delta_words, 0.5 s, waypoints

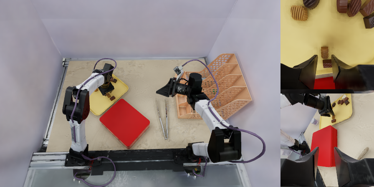R 123 753 465, -88 24 41, 46 68 58, 35. L -208 938 558, -21 94 28, 81 1 58, 35. Camera 979, 2 86 51, 100 -2 0

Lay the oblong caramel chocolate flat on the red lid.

R left 1 down 2 near 1 tipnear 1 open 1 L down 16 tipaway 0 close 1
